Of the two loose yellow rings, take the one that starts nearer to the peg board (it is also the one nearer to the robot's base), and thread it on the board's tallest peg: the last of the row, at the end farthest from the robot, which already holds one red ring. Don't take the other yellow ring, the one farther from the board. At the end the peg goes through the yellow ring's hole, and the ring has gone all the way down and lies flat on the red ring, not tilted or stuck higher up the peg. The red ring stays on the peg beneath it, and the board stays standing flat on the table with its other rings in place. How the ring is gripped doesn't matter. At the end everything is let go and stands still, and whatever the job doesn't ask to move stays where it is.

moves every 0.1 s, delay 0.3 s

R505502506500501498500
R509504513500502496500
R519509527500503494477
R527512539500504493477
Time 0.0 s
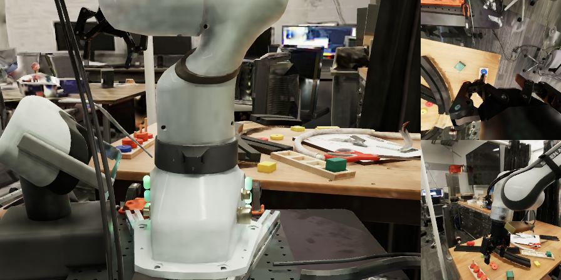C512 R445521528477597500403477506081e493408424

R533516551499504493479
R537519558499504493488
R539522563499504493500
R539524564499504494500
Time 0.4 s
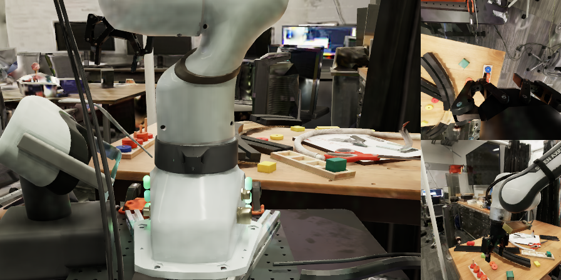C512 R451523533482598501402482507066e492408428

R537526564498504494500
R537527564498504493500
R536529563499504493500
R536531563499504493500
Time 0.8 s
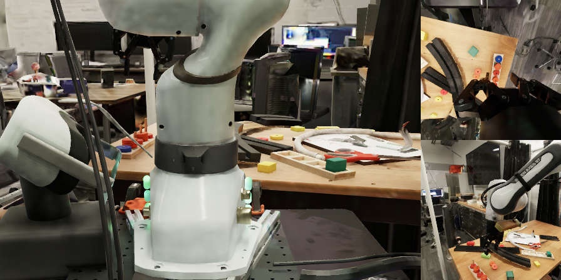C512 R463529548488599501401488511058e491409443

R533532558499504493500
R531532555499504493500
R525531547500503495500
R521529541500502497500
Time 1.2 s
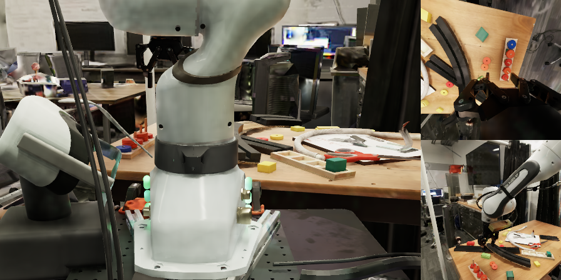C512 R475538566496600500401496514058e492414462

R516524532
R513519526
R509511519
R506505513
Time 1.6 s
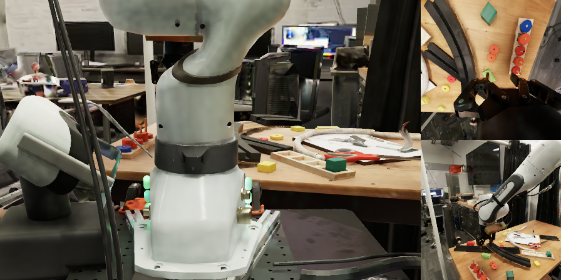C512 R481546576499600499401499517058e492420473

R504501509
R504499507
R504499506
R504499505
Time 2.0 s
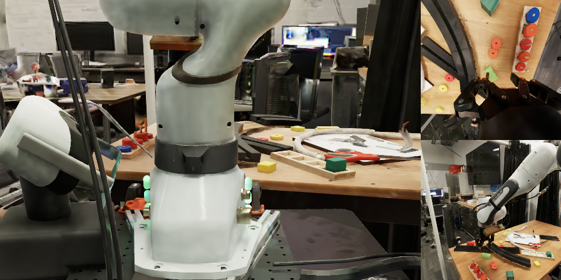C512 R483550580499600499402499518058e493423478

R504500504
R503501503
R502501501
hold
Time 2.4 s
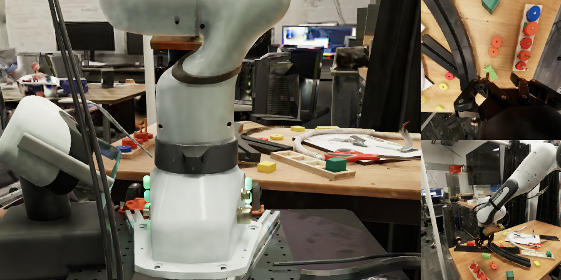C512 R484550581499600500401499517058e493423479

hold
hold
hold
R508499501500498500500
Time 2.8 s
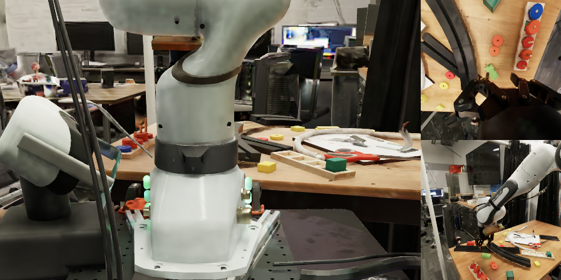C512 R484550581500600500401500517058e493424479

R517499503500496500500
R536499507500494500500
R551499510500493500500
R563500513500493500500
R568502514499492500500
R569504515499492501500
R567505516498492501500
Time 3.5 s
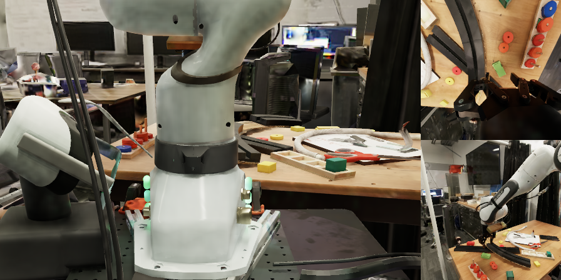C512 R498549584501600501401501511058e497425480

R566508517498492502500
R564511518498492502500
R559515518499493502500
R553519518499493503500
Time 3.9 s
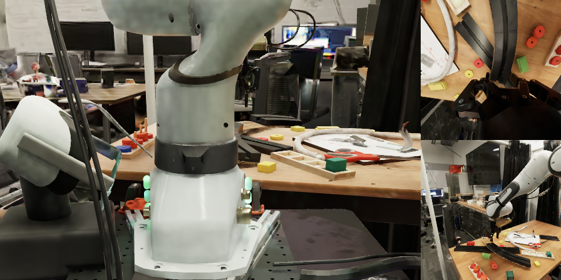C512 R519550587502600501400502505058e503427483

R540523515499495503500
R530526514499497503500
R515525511500498503500
R505522509500499503500
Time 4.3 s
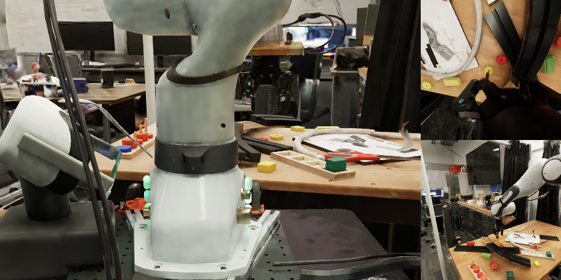C512 R541555592503600500400503497058e511434488

R498514507500499503500
R495506507501499503500
R495501506501499503500
R495499505502500503500
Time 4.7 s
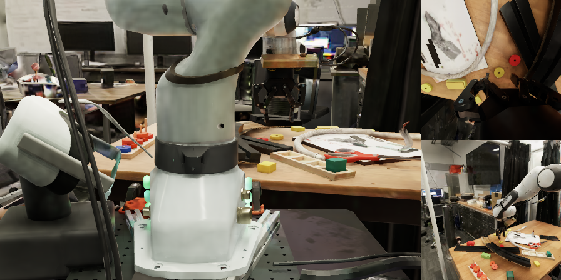C512 R547562593502600499400502496058e514440492

R494499504501500503500
R494499503501500503500
R495500502
R497500501
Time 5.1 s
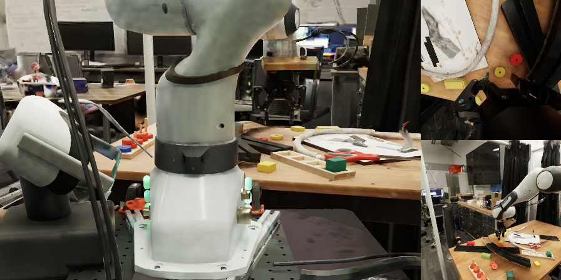C512 R547563594502600499400502496058e515441493

R498501500
hold
hold
hold
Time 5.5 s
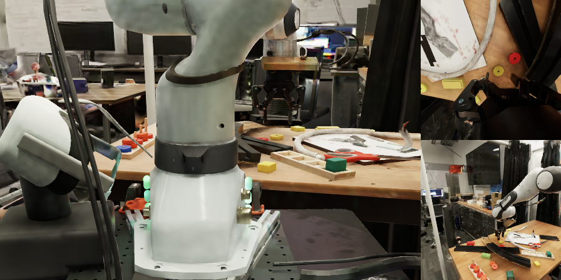C512 R546562594500600500400500496058e515441493

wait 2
R500504500
R500510500
R500515500
R501518501
R501518502
R502517503
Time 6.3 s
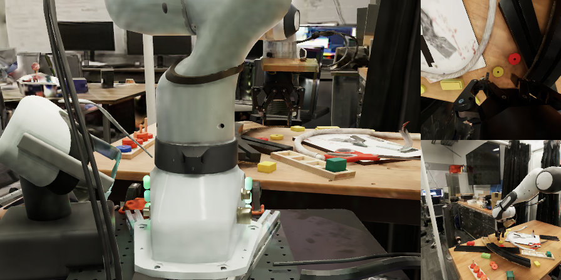C512 R545564594499600499400499496058e515442494

R502513503
R502510504
R502506504
R502503503
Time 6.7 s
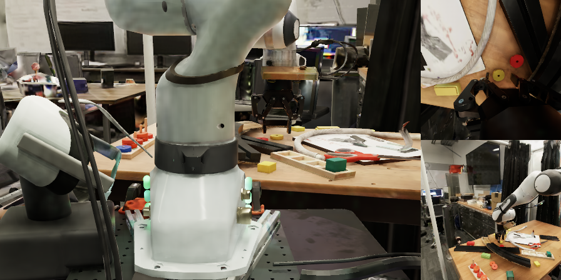C512 R545569593499600498400499496058e515444495

R502501503
R501500503
R501500502
R501500502
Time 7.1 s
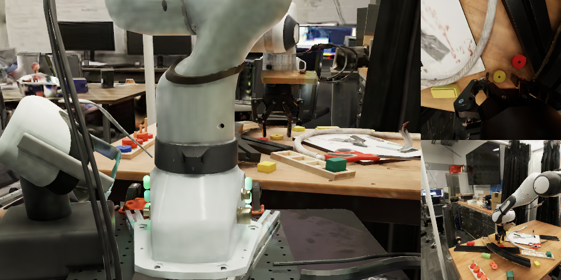C512 R545571594499600498400499496058e515445496

hold
hold
hold
hold
hold
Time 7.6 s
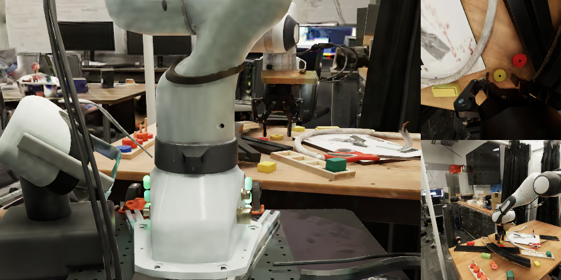C512 R546571594500600500400500496058e515445496

hold
R500500499500500500460
R500500499500500500460
R500500498500500500460
R500500498500500500460
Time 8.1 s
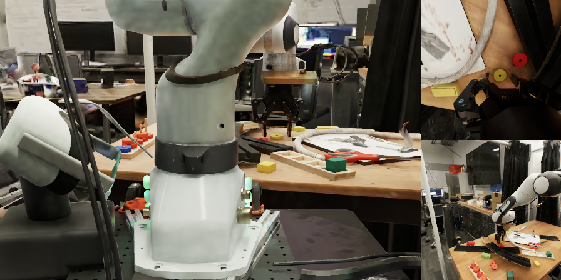C512 R546571595500600500400500496056e515445496

R500500498500500500460
R500500498500500500464
R500500498500500500464
R500500498500500500464
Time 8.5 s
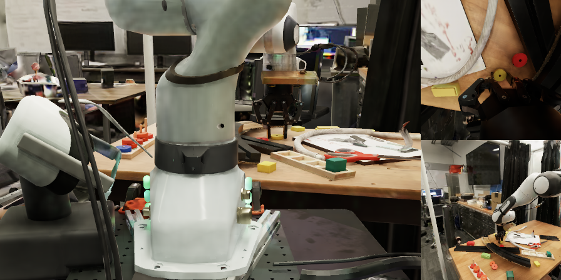C512 R546571595500600500400500496035e515445496

R499492498
R498484498
R495467498
R492452497
R478439493
R466432489
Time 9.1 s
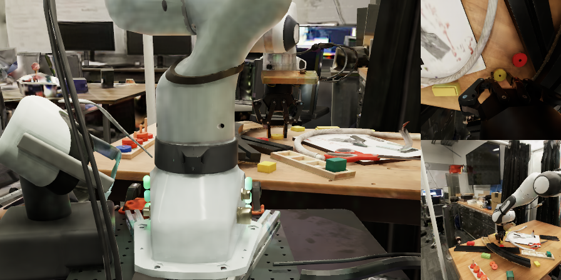C512 R546570595500600500400500496035e515444495

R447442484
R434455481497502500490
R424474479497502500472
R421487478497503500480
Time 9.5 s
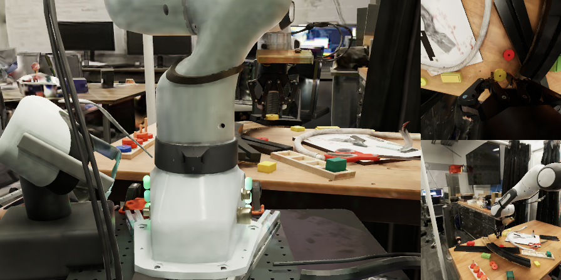C512 R540555596500600502400500494032e512437491

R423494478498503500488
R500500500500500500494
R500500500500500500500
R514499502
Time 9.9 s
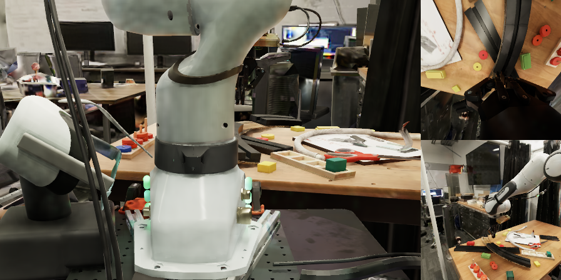C512 R517548593499600501400499493003e504430486

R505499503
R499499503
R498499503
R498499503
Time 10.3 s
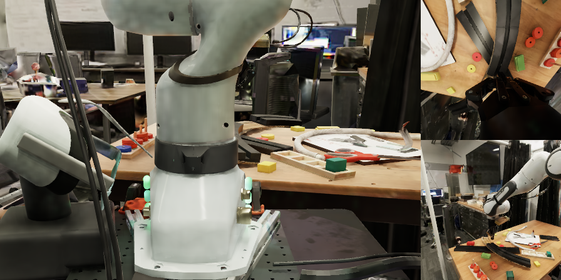C512 R514548591499600500400499494000e502429484

R505499505500506500540
R513499506500512500540
R529499509499518500540
R541499512499521500540
R550503515499522500540
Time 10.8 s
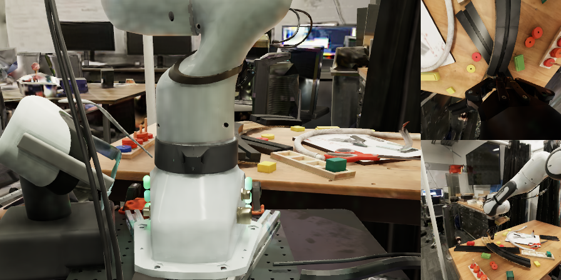C512 R514548591499600500400499495005e502429485

R553507515499522500533
R548518514498522500525
R542528514498523500517
R528536512498523500509
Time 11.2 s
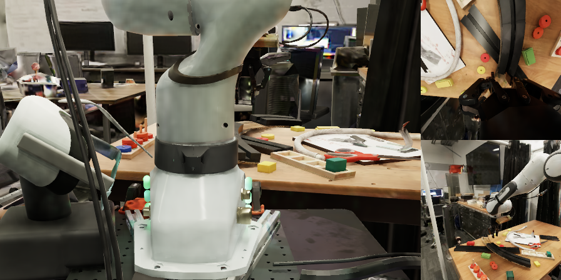C512 R526548593499600502401499513037e505430486

R518540512498523500500
R509537511499516500500
R505533511500510500500
R503525510500506500500
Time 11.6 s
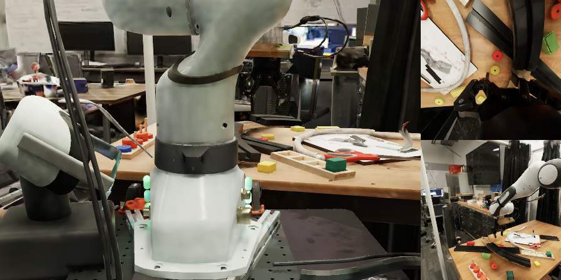C512 R538556594500600500406500534058e508436491

R502519509500505500500
R502513509500504499500
R502510508500503499500
R502508508500503499500
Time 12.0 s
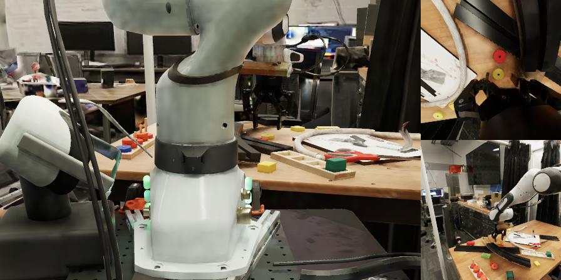C512 R539566595499600499409500542058e509442495

R502507507
R502506507
R502505507
R501503507
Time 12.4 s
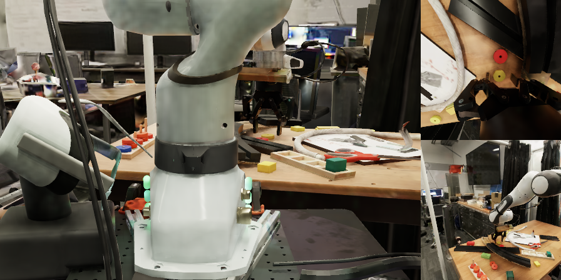C512 R539570595499600499409500542058e509444497

R501501507
R501500507
R501500507
R501500506
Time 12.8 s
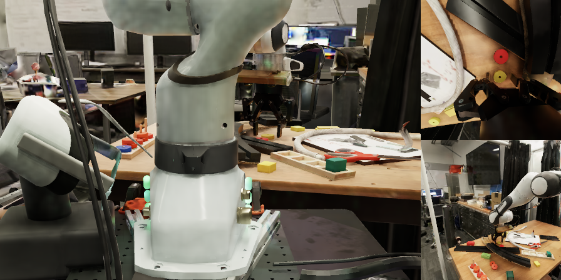C512 R539571595500600499409500542058e509445497

R501501505
R501501503
hold
hold
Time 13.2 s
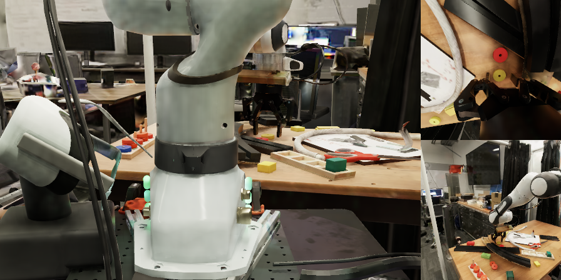C512 R539571596500600500410500544058e509445498

hold
R500499498
R500499498
R499499498
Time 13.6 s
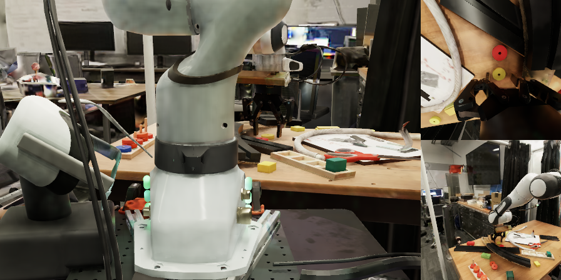C512 R540571597500600500411500545058e509446498

R499499498
hold
hold
R500499499500500500460
